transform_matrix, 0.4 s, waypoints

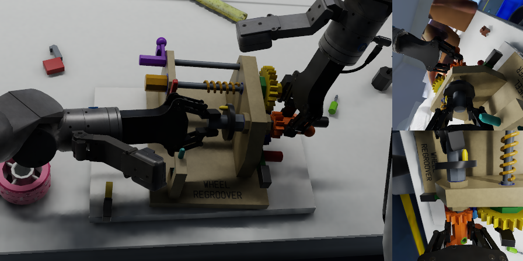R 442 -117 125, -15 17 -97, 98 -8 -17, 27. L 444 0 118, 12 -99 -7, -49 0 -87, 21. Camera 2 203 750, 55 -23 -81, -12 -97 19
right matrix: 0.106 0.983 -0.152 0.442 0.982 -0.079 0.173 -0.117 0.158 -0.168 -0.973 0.125; gripper: 0.027
left matrix: -0.862 -0.494 0.118 0.444 -0.137 0.003 -0.991 0.000 0.489 -0.870 -0.070 0.118; gripper: 0.021

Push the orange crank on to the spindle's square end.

right matrix: 0.103 0.984 -0.148 0.442 0.983 -0.078 0.169 -0.115 0.154 -0.163 -0.975 0.125
left matrix: -0.860 -0.496 0.118 0.444 -0.138 0.002 -0.990 0.000 0.491 -0.868 -0.070 0.118; gripper: 0.000
